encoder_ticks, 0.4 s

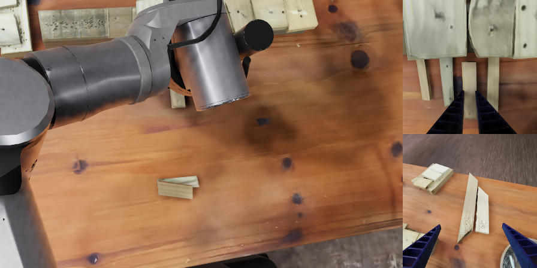R joints -22 -39 -9 -104 -46 68 -97, 533 -321 189, 76 21 -61, 27 -96 1, 103. L joints -81 31 -89 -84 67 65 12, 393 33 18, 20 -1 -98, -4 -100 0, 20. Camera 186 162 844, 12 -18 -98, -15 -97 16
1795,1606,1942,867,1523,2824,946,103,1127,2405,1037,1092,2810,2785,2181,20

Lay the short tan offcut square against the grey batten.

1795,1606,1942,867,1523,2824,946,103,1125,2394,1041,1128,2820,2778,2207,0
